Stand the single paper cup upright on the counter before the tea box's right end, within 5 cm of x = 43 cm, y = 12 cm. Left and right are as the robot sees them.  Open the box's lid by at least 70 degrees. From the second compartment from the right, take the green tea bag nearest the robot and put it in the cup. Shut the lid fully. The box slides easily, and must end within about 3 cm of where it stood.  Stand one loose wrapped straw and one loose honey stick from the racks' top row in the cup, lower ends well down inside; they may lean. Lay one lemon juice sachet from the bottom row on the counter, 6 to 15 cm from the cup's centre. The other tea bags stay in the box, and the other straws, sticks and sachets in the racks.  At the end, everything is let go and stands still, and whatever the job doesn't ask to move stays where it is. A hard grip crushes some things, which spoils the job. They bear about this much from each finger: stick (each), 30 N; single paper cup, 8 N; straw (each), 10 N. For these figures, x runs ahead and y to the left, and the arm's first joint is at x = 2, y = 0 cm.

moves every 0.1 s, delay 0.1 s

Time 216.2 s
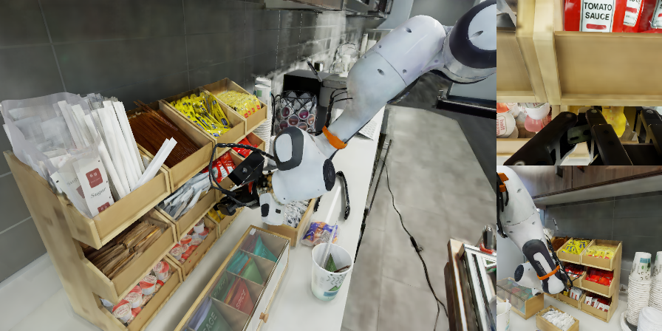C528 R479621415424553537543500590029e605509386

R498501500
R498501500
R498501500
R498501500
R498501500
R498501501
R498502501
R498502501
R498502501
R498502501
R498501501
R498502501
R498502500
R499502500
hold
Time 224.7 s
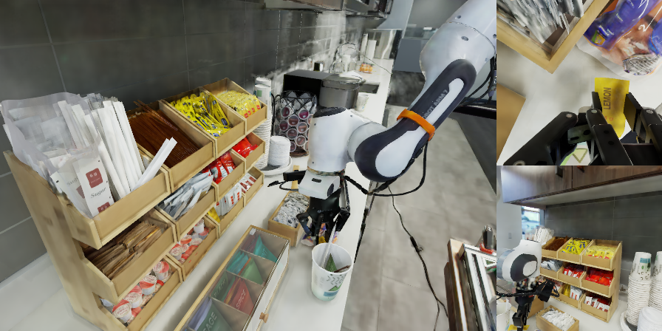C528 R552631385507599488599495516029e637490385

R479515496498501505490e492518520
R479513496497501505490
R478512497497501506490
R478511497497501506490
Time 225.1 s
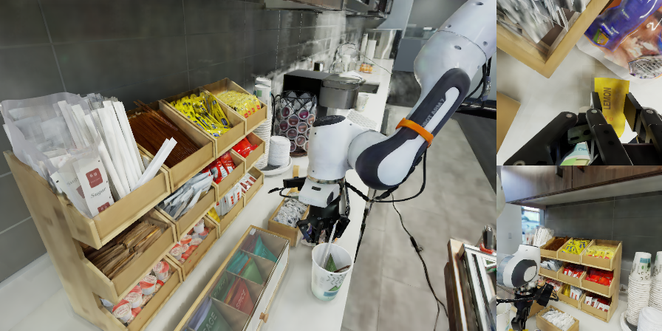C528 R552636384507599489598495517029e635492387

R478511498497501505490
R478510497497501505490
R478508498497501505490
R478506498497501505490
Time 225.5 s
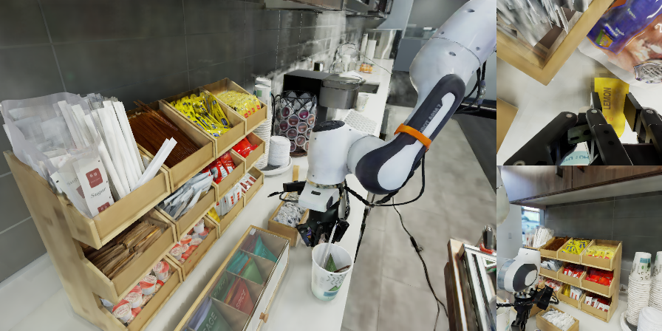C528 R552639384506599488599496517029e634494389

R478504499498501505490
R478502499498501505490
R479502499498501505490
R479501499498501505490
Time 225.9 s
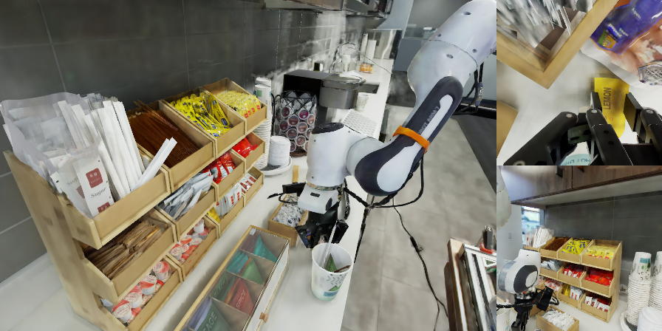C528 R552639384506599488599496516029e633495390

R480501499498501505490
R483502499498501504490
R489502499498500503490
R494501499
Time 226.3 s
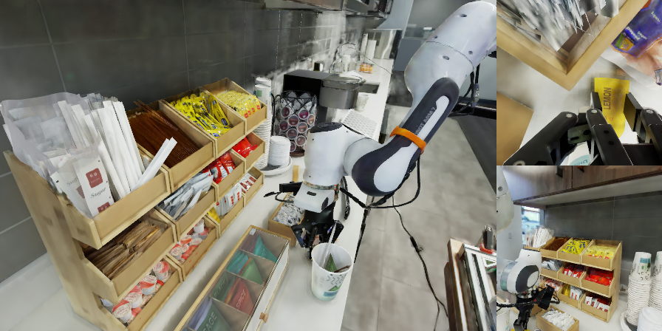C528 R548640384503599487599499516029e633496391

R498501500
hold
hold
R501498501
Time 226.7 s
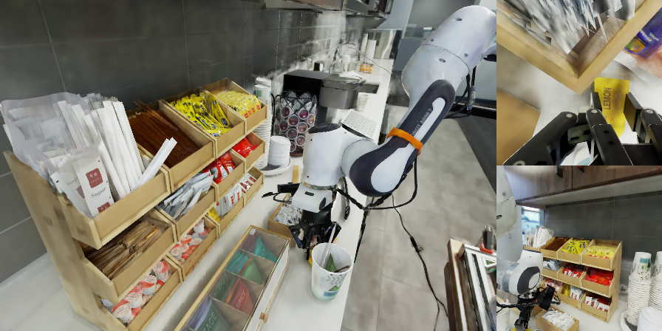C528 R546640383502599486599501515029e632498393

R501498501
R501498501
R502498501
R502498501
R502498501
R502498501
R502498501
R502498501
R502498501
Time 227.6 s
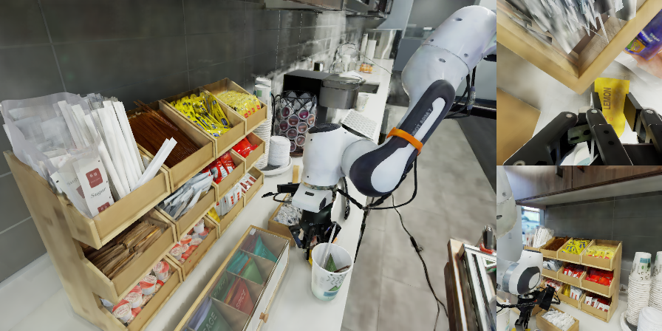C528 R546640383501599486599501516029e632498393

R502498500
R502499500
R502499499
R502500499
R502500498
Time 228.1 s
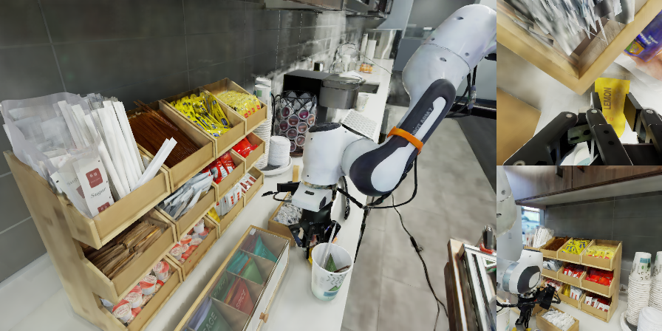C528 R546640384501599486599501516029e633497392

R502500498
hold
hold
hold
hold
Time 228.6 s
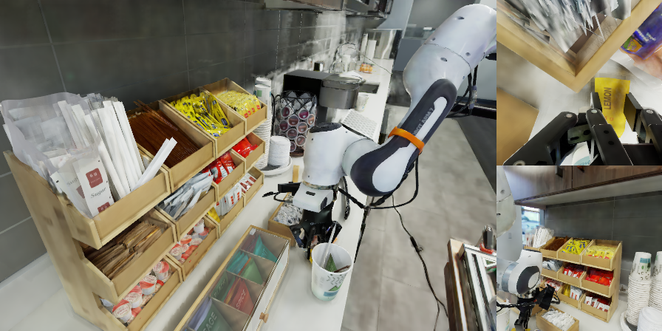C528 R547640384502599486599501516029e633497392

hold
R500500500500501500514
R500500500500501500509
R500500500500501500509
hold
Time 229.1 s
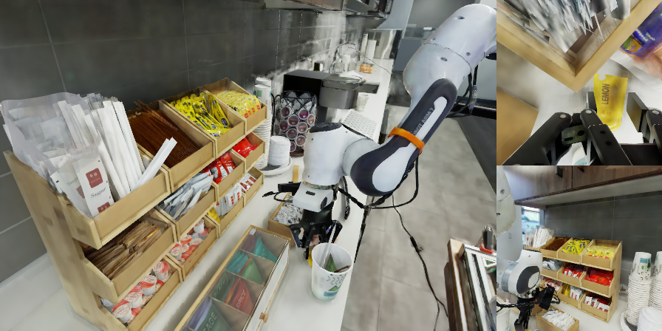C528 R547640384502599486599501516037e633497392

hold
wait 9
R500479502
R501458505
R503440508
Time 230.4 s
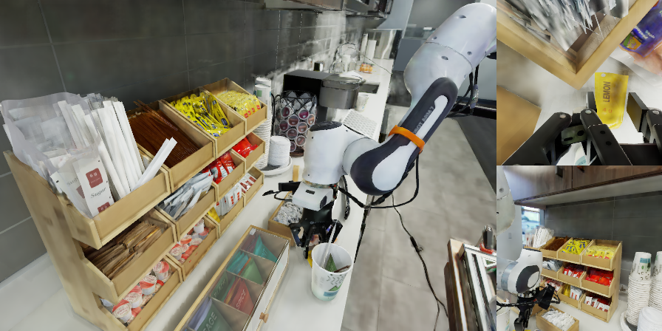C528 R546637383500599485599502514038e634496391

R508431511502497498500
R511430511502496497500
R512430511502496496500
R511431511502496497500
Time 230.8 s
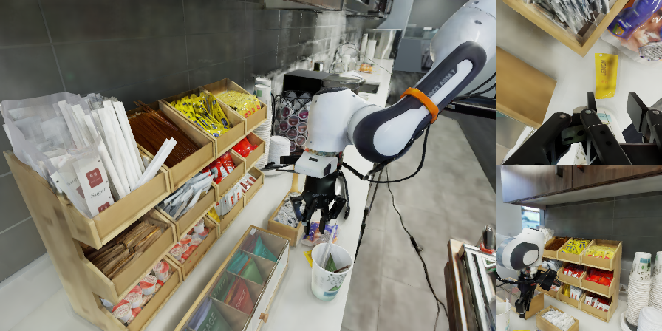C528 R545617385499599485599503513038e644488383

R509429511501497497500e537491487
R505448510500497498500e528498497
R500465509
R498479505498498501500
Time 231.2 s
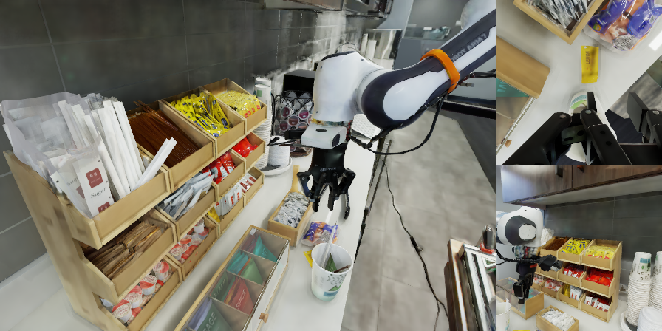C528 R548602387503599488599499514038e651483375

R498484503497498501500
R497485503497498501500
R497486503497498501500
R497487503498498502500
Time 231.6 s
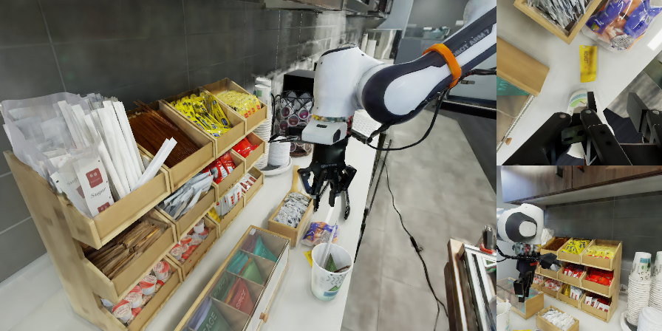C528 R549600387503599488599499514038e652483376

R497490503
R499495502
hold
hold
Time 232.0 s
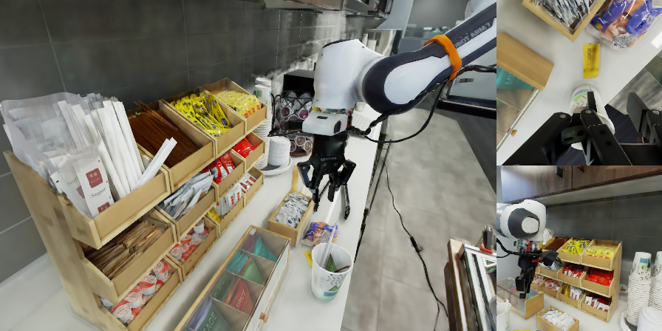C528 R548597388501599485599501515038e655484378

R500502501
R500502501
hold
hold
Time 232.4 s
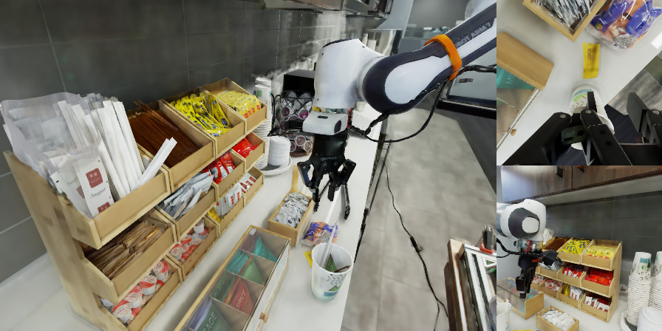C528 R548597388501599486599501516038e655484378

hold
hold
hold
hold
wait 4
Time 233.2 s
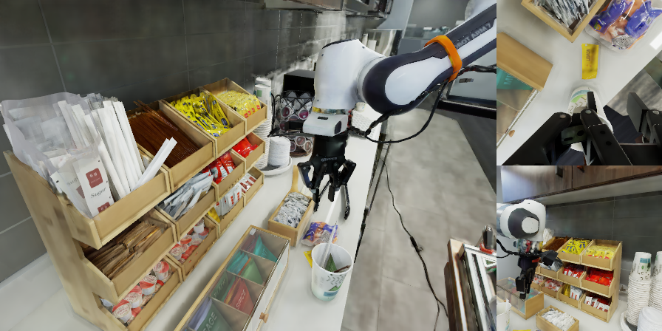C528 R548597388502599486599501517038e655484378

hold
hold
hold
hold
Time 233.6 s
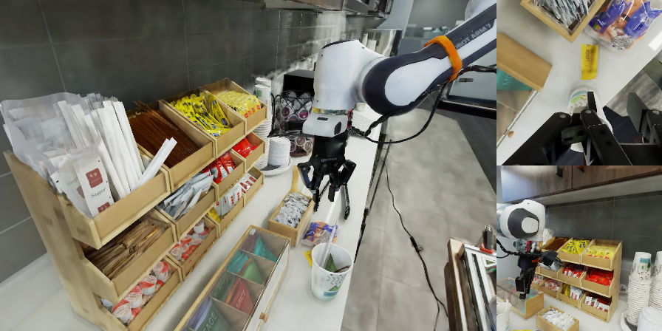C528 R548597388502599487599500517038e654484377

hold
hold
hold
hold
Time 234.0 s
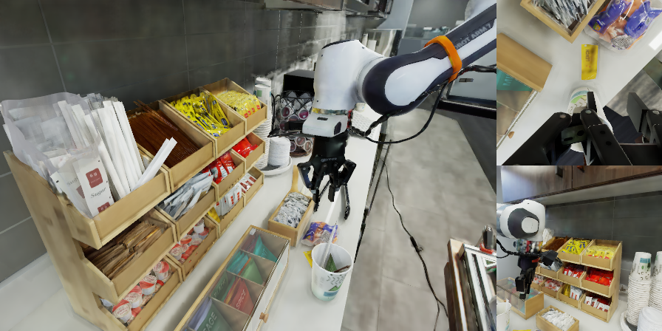C528 R548597388502599487599500516038e654484377

hold
hold
hold
hold
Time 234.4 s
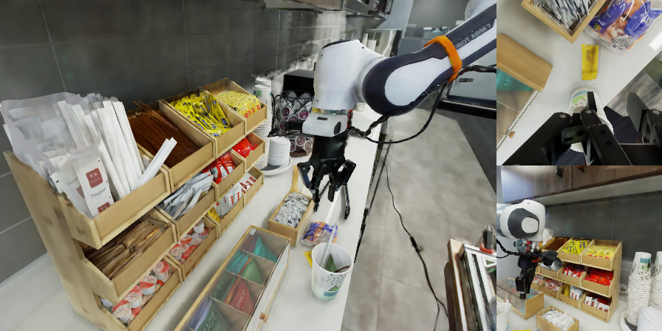C528 R548597388502599487599500516038e654484377

hold
hold
hold
hold
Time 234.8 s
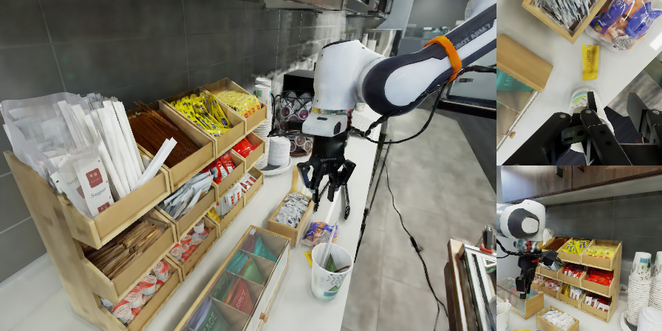C528 R548597388502599487599501516038e654484377

done
